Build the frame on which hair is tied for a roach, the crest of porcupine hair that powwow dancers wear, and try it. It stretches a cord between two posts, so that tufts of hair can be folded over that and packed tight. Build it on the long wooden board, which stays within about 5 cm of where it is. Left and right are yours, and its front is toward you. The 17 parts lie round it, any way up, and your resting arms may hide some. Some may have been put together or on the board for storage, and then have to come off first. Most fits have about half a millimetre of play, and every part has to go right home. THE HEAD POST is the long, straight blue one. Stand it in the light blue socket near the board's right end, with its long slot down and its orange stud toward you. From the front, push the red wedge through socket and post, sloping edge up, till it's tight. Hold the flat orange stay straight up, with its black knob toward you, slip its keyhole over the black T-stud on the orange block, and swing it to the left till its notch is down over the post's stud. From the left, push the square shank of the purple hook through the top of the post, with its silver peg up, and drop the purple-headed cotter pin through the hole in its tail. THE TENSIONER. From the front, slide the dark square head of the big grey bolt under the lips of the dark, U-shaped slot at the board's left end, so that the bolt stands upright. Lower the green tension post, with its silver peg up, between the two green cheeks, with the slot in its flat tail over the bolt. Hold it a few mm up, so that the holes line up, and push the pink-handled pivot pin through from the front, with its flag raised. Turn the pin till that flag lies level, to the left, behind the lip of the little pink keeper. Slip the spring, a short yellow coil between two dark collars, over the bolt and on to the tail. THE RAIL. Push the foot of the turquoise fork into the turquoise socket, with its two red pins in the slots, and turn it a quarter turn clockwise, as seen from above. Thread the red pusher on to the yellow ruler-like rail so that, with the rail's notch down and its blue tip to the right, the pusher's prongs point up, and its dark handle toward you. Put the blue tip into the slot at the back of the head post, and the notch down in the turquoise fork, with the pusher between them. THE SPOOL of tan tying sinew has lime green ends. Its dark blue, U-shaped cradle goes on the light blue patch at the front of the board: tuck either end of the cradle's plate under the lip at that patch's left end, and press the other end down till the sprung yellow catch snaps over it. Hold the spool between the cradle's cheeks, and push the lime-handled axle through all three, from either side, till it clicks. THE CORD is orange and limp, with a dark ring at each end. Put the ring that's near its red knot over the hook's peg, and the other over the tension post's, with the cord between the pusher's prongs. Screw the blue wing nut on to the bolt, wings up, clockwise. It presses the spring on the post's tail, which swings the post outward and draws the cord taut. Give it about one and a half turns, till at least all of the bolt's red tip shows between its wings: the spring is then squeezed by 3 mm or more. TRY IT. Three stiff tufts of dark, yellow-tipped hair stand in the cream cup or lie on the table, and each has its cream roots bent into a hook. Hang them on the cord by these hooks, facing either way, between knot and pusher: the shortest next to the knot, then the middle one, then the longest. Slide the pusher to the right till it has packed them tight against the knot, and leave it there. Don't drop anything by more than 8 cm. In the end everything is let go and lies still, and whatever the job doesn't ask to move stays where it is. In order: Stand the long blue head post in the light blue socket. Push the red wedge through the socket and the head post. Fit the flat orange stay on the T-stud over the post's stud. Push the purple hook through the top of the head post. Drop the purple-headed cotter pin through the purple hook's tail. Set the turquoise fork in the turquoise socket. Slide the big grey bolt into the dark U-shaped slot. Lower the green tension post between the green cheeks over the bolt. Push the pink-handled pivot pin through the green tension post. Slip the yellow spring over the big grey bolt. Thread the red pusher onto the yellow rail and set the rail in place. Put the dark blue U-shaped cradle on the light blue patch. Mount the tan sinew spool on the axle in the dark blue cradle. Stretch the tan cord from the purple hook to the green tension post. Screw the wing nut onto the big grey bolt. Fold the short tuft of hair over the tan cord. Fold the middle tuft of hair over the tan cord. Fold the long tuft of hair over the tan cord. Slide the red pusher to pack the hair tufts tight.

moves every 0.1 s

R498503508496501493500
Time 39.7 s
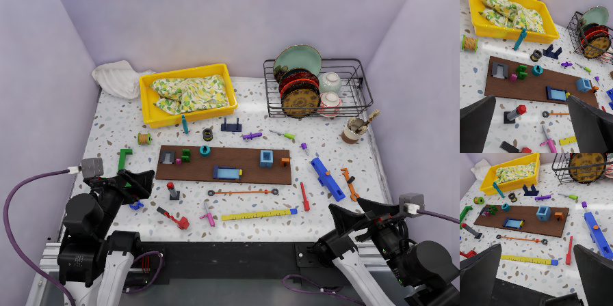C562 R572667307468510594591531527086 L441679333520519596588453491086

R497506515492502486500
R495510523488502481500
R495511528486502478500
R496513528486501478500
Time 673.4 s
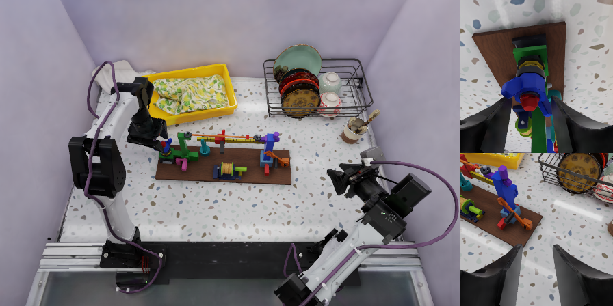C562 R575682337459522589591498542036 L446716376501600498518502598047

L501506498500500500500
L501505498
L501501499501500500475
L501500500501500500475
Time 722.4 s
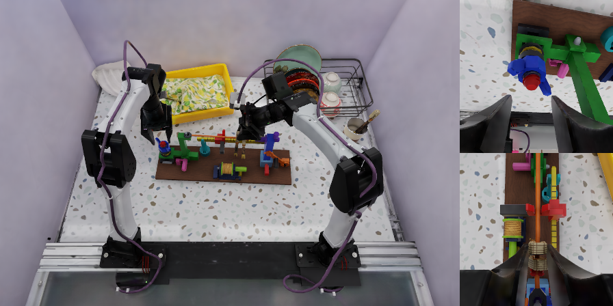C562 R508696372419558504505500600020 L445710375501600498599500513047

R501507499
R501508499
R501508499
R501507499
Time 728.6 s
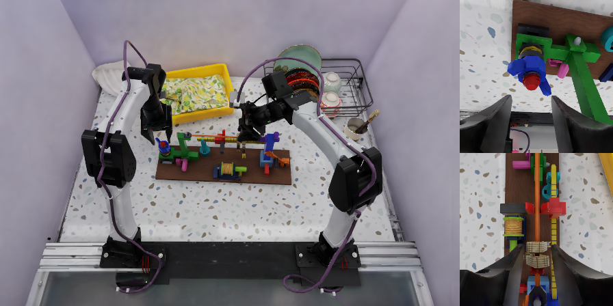C562 R508695372420560504506501600031 L445710375501600498599500513047

R499499500501500501487
R499499500501500501490
hold
R499498500
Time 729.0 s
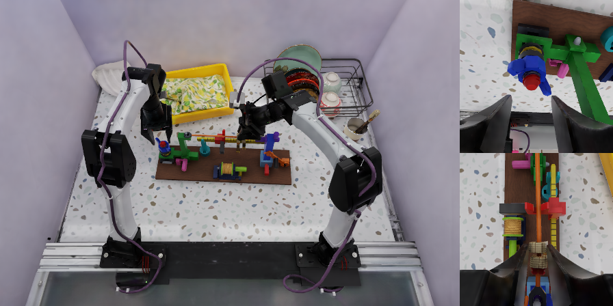C562 R508696372420560504506501600021 L445710375501600498599500513047

R499497500
R499497499501500500513
R499497499501500500513
R500497499501500500510
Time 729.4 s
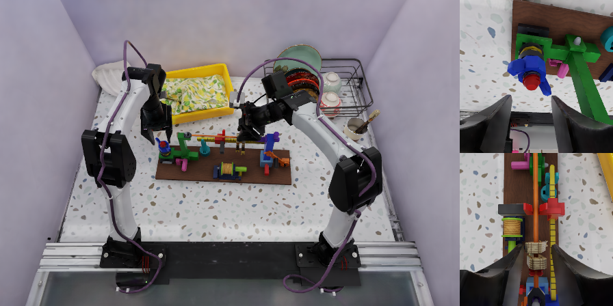C562 R508696373420559504506501600033 L445710375501600498599500513047

R500498498
R500498498
hold
hold
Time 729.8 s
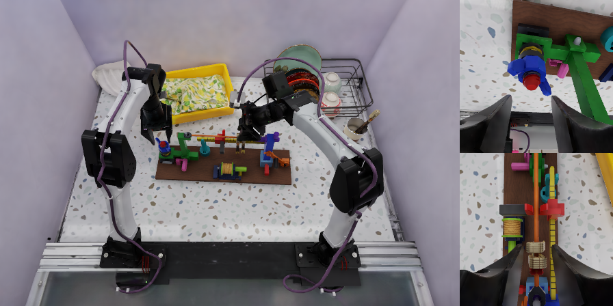C562 R508695373419559505506500600033 L445710375501600498599500513047

hold
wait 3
R509495496497500499500
R518490492496499498500
R526477494495503497500
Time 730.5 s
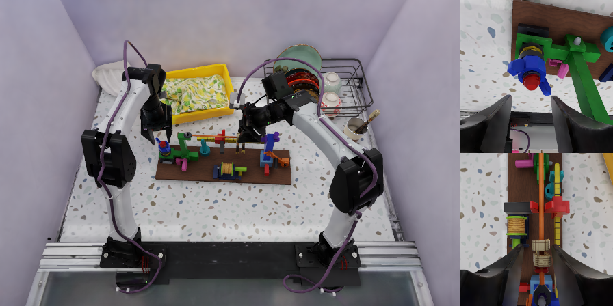C562 R508695371420560503506502600033 L445710375501600498599500513047

R531464500497505496500
R529462508499513495500
R524468512499518493500
R519479512498523492500
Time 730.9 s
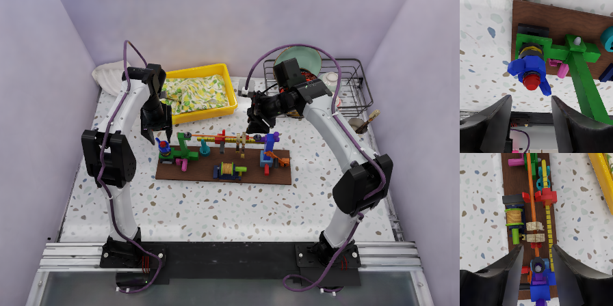C562 R515685373423563510514502599033 L445710375501600498599500513047

R518484516497526492500
R519486517497528493500
R519485518499528494500
R520484518501529495500
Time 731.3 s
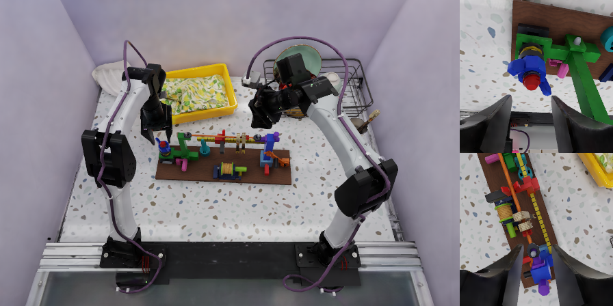C562 R521681376434570527540503591033 L445710375501600498599500513047

R520484519503529496500
R522484522505529497500
R523486524505529498500
R526490524505529499500
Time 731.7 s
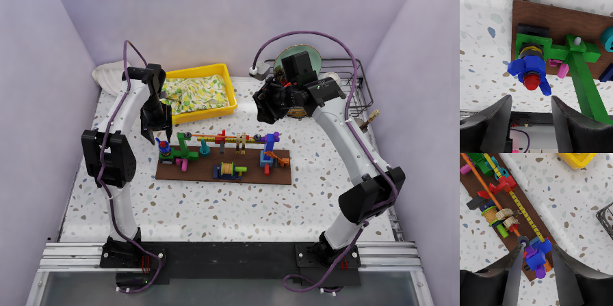C562 R526677380445571544562500578033 L445710375501600498599500513047

R528495524505530499500
R532498525506530499500
R534496526507530499500
R536495527509530499500
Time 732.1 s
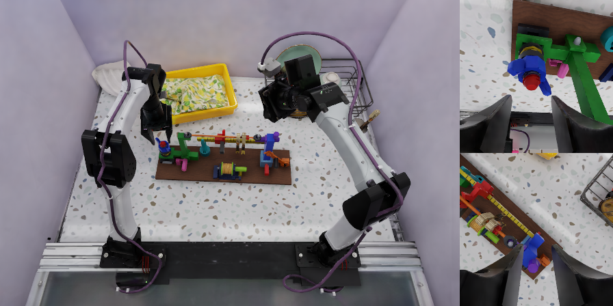C562 R533677383459571557579496561033 L445710375501600498599500513047

R539495528509531499500
R542497527510531499500
R544498527510532499500
R546499525511532499500
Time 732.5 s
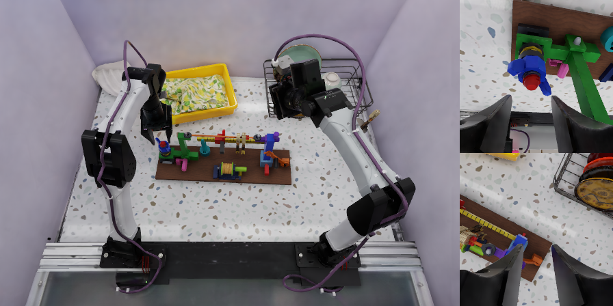C562 R542678387476569569592492539033 L445710375501600498599500513047

R547498525511531499500
R549499523511531498500
R550499522511531498500
R552501520511532498500
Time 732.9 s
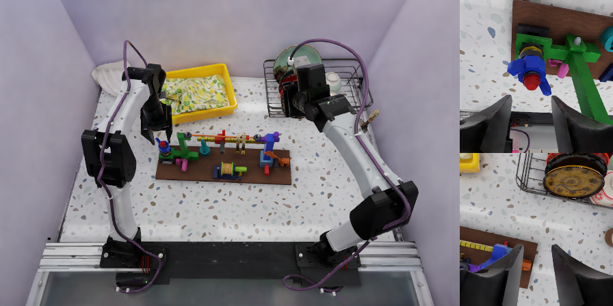C562 R554680390497565576598489514033 L445710375501600498599500513047

R553502518511532497500
R554502516511532497500
R555502514511532497500
R556502512510532497500
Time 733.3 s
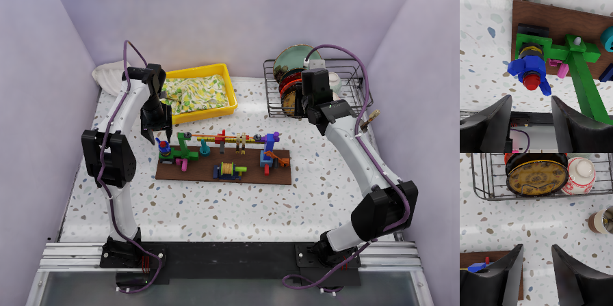C562 R566684392519561577598486487033 L445710375501600498599500513047

R556503510510532497500
R556503508509532496500
R555507506508532496500
R555509504507532496500
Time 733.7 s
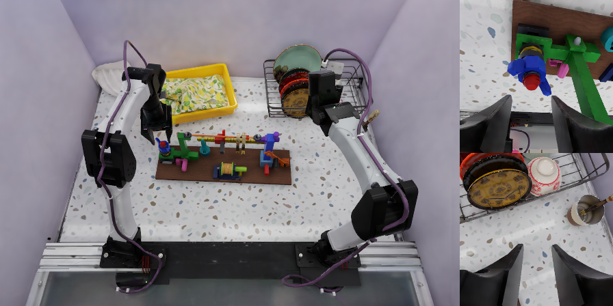C562 R579685392539555573591486462033 L445710375501600498599500513047

R555513504506532496500
R554517504505533496500
R553521503504533496500
R552521502503533496500
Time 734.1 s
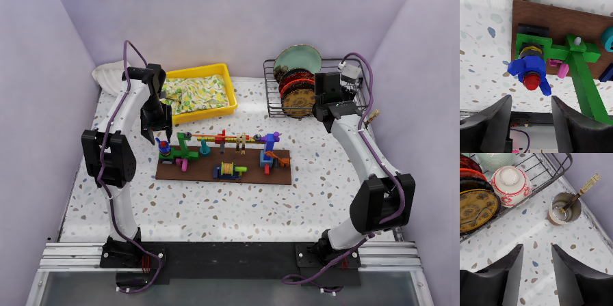C562 R592688393558552563578487438033 L445710375501600498599500513047

R551518502504532496500
R551515502504532496500
R550511502505532496500
R549509502505532496500
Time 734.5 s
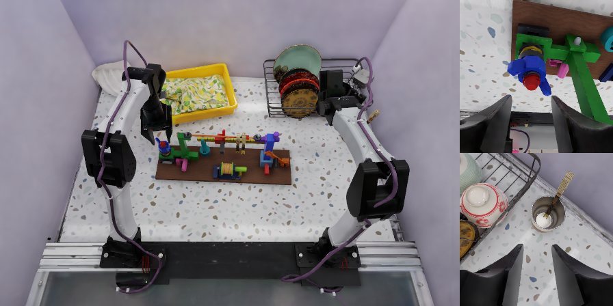C562 R603693394573550547559490420033 L445710375501600498599500513047

R548511500505532496500
R546512499505531496500
R542512498504528496500
R537511497503525496500
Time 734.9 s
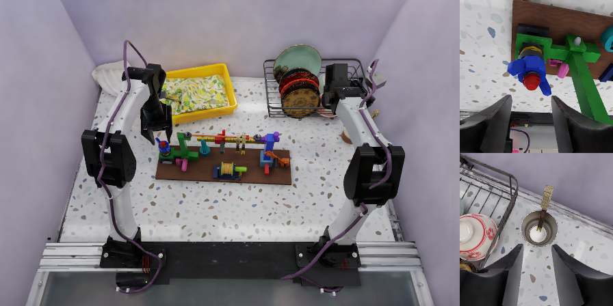C562 R612695396581548533540495408033 L445710375501600498599500513047

R532508497501520495500
R527507497500516495500
R524507497499513495500
R523507498498511495500
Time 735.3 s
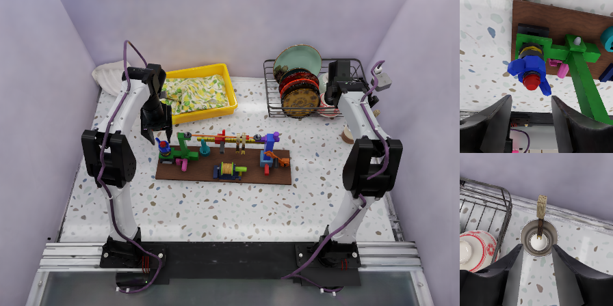C562 R617696397585547524527500404033 L445710375501600498599500513047

R522507499498510495500
R523507499497510495500
R522507499497510495500
R520506497496509495500
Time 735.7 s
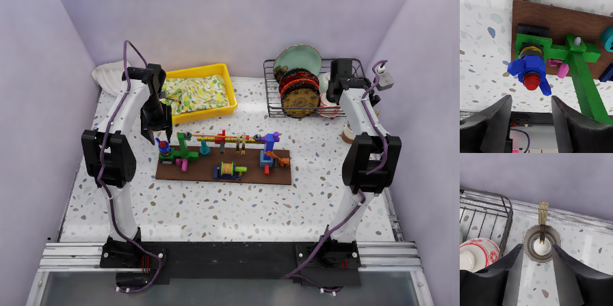C562 R619697399586547521523502403033 L445710375501600498599500513047

R517506495496507494500
R515506493495506494500
R515505493495505494500
R514506494495505495500
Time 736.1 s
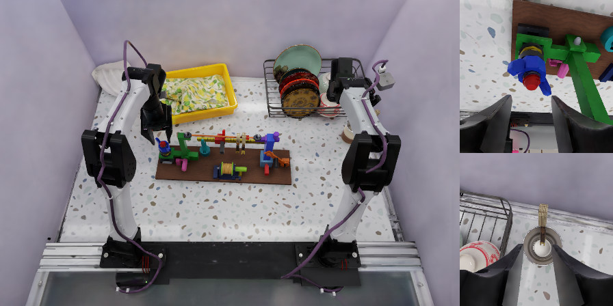C562 R620697399586546519520503402033 L445710375501600498599500513047

R514506494495505495500
R513506494495504496500
R509504496497503497500
R504499498
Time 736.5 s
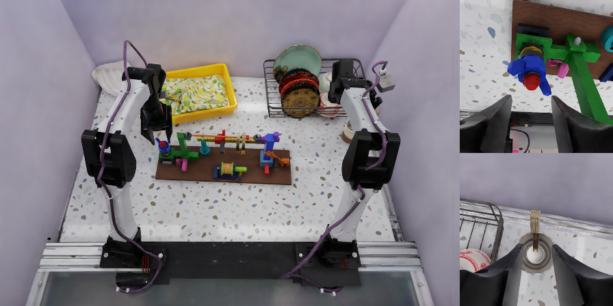C562 R623699398588544514517498401033 L445710375501600498599500513047

R501497500
R499498500
R499498501
R498499501
R498499501
R499499501
hold
R506501506501499500500
R512503511501497500500
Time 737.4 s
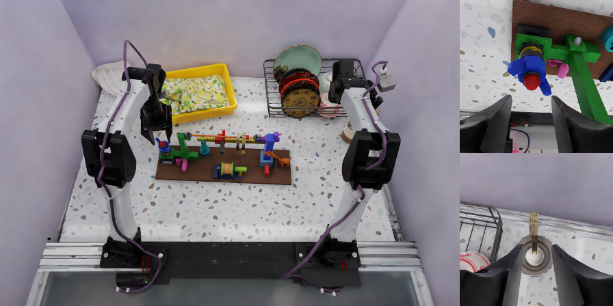C562 R624699397589543513516498401033 L445710375501600498599500513047

R512503511
R515506510
R514511508
R509512507499497502500
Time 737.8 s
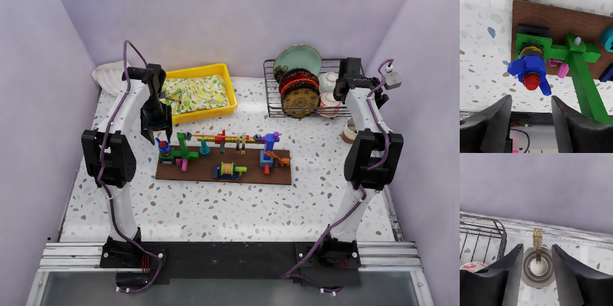C562 R629697399590541515516501401033 L445710375501600498599500513047

R509516506498497502500
R508518505497497503500
R508520505497497503500
R506519504497497503500
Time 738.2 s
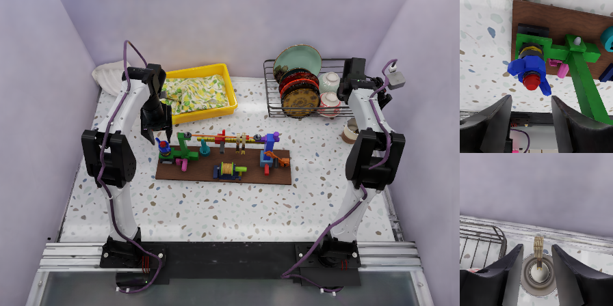C562 R632697400590541514515501401033 L445710375501600498599500513047

R505518503497498503500
R505518502497498502500
R506518501497498502500
R506517501497498502500
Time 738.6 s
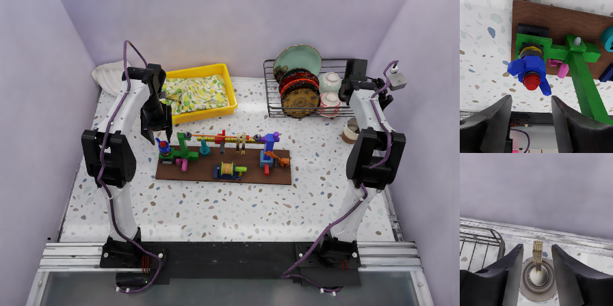C562 R634699400590541514515500401033 L445710375501600498599500513047

R504516501497498503500
R501514502497498503500
R499514503497497503500
R499513503498497503500
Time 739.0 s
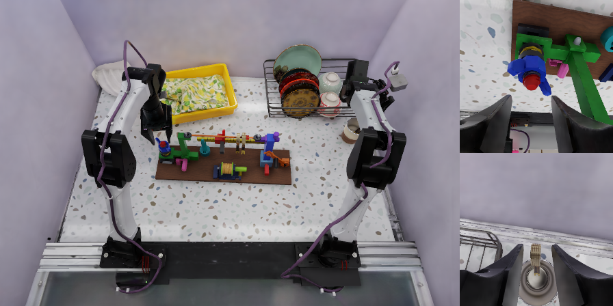C562 R635700400590541513515499401033 L445710375501600498599500513047

R499511503498497503500
R499510502498498502500
R500509501
R500507500
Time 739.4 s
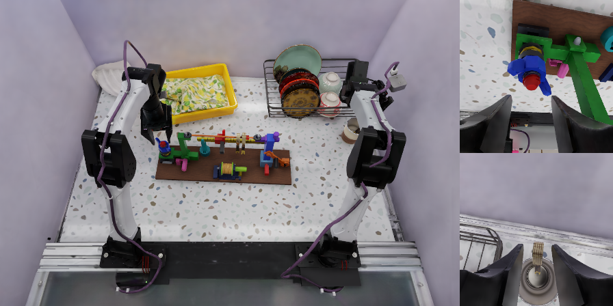C562 R635702400589543514516498401033 L445710375501600498599500512047

R500504500
hold
R501498500
R500498500
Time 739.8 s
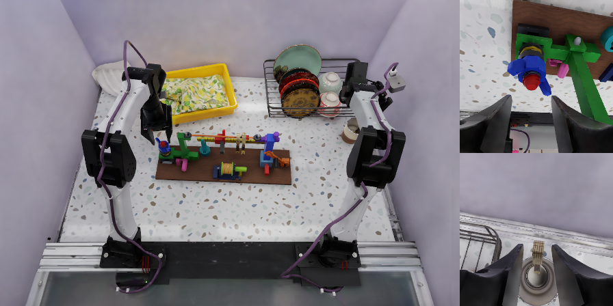C562 R634703400589544514517497401033 L445710375501600498599500512047

hold
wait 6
R500499499500500500467
R500498499501500500467
R500499499501500500478
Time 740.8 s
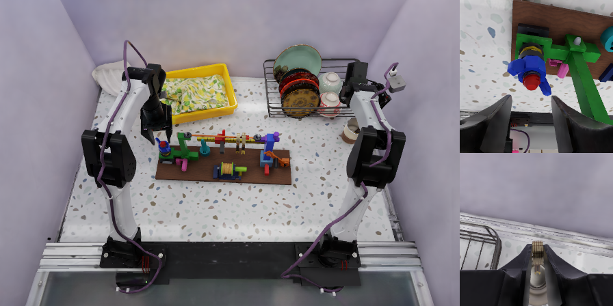C562 R634703400589544514517497401012 L445710375501600498599500512047

R500499499500500500488
R500499499500500500489
R500498500501500500489
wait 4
R500491496498500500490
R500485493496500501490
R497473492495500501490
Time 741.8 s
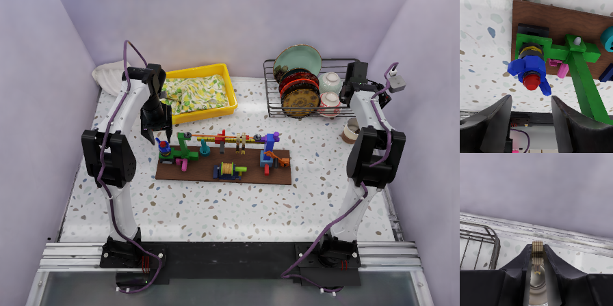C562 R634703400589544514517497402012 L445710375501600498599500512047

R493462493495500501490
R496451496
R498449497498500500490
R493454498499498499490
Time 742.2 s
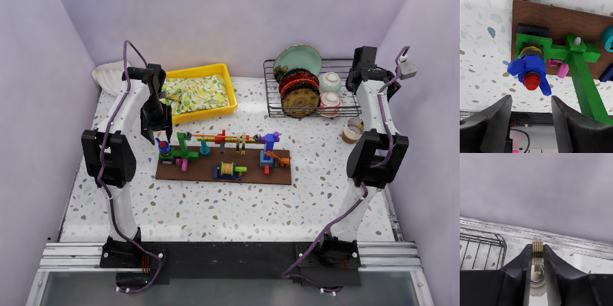C562 R634686400589544514517498401012 L445710375501600498599500512047

R485461500499495499490
R471474499497492499490
R459477499497489499490
R450474500499486499490
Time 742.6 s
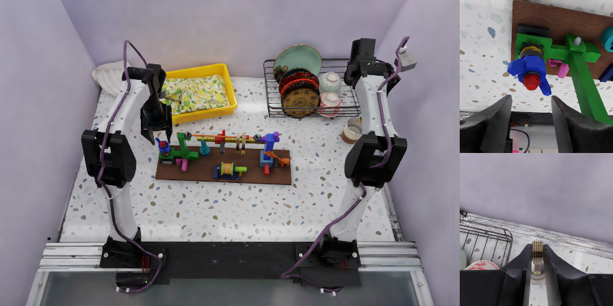C562 R628681401588544519523497403012 L445710375501600498599500512047

R462473497500489499490
R464473494500489499490
R463478494499489499490
R454483495498486499490
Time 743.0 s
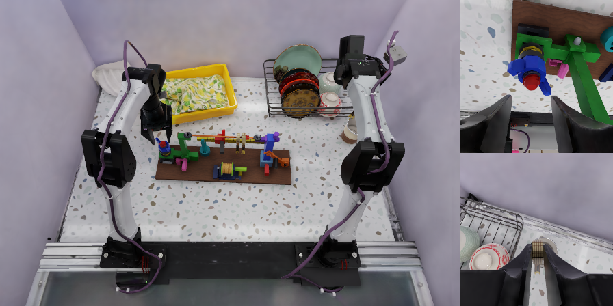C562 R618675401586542528532498405012 L445710375501600498599500512047

R460487496498488499490
R459487496498487499490
R461485497499487499490
R454486497499485499490
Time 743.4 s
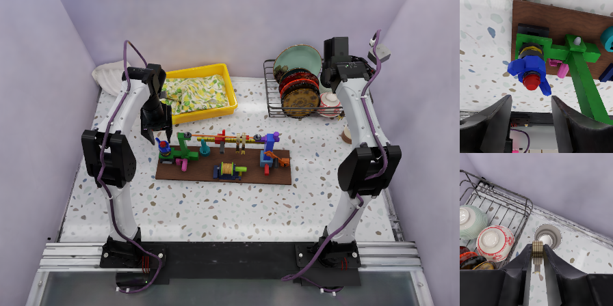C562 R606674401583542537543496410012 L445710375501600498599500512047

R460487498500487499490
R459487499500486499490
R459487499501486499490
R453487500501484499490
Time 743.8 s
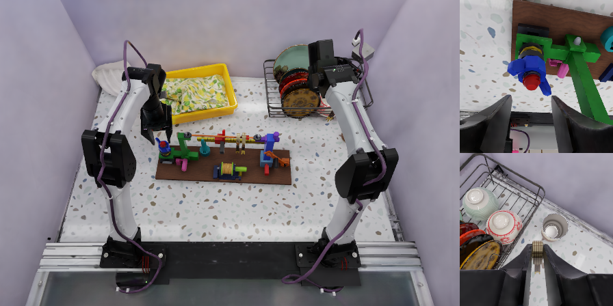C562 R595672401578542546553493416012 L445710375501600498599500512047

R459488500501487500490
R459487500502487500490
R459487499503487500490
R452487499503484499490
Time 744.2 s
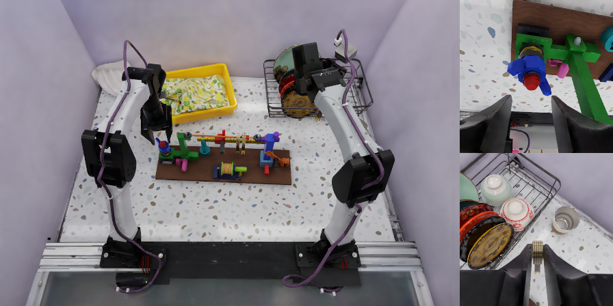C562 R583672401573541555563492423012 L445710375501600498599500512047

R459487498503486499490
R459485498504487499490
R459485498505487500490
R452486498505485499490
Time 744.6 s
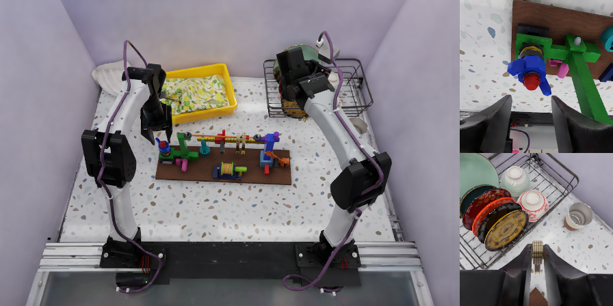C562 R571671401566540564572492431012 L445710375501600498599500512047

R460487497504487499490
R460485497505488499490
R460484496506488500490
R453484495507486500490
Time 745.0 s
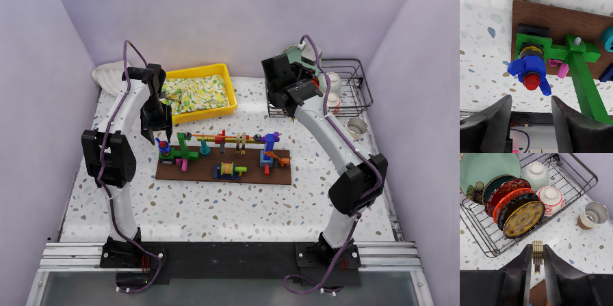C562 R559670400558538573580493440012 L445710375501600498599500512047

R461484495506488500490
R461483495507488500490
R461483494507488501490
R454484492508486501490
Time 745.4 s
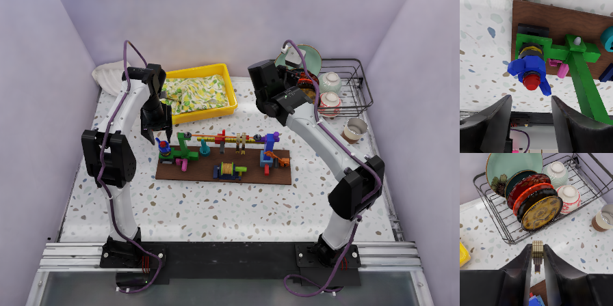C562 R549670399550535579585494448012 L445710375501600498599500512047

R460484493507488501490
R460484493507488501490
R460485492507487502490
R453486490507485502490
